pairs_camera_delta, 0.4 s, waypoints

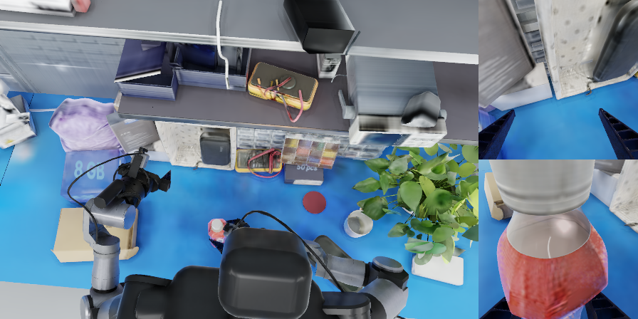R -79 241 1236, -83 -18 53, 42 -83 37, 61. L -279 23 1221, 25 -46 85, 94 34 -10, 103. Camera 1320, 1 -40 -91

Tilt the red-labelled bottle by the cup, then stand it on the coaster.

R: position x=+12 y=-13 z=-26 rotation rx=+0.0 ry=+0.2 rz=+0.5 grip=-40
